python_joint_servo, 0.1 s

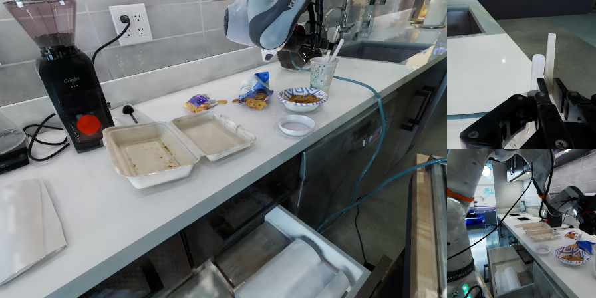R joints -13 26 0 -107 -60 83 -44, 424 -343 158, -61 -74 -28, -78 62 5, 10. Camera 239 466 301, 52 -65 -56, -81 -58 -8
arm.servo_j([-0.234, 0.458, 0.008, -1.873, -1.041, 1.450, -0.762])
arm.gripper.move(0.010)

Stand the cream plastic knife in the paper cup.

arm.servo_j([-0.225, 0.490, 0.000, -1.851, -1.054, 1.445, -0.707])
arm.gripper.move(0.000)
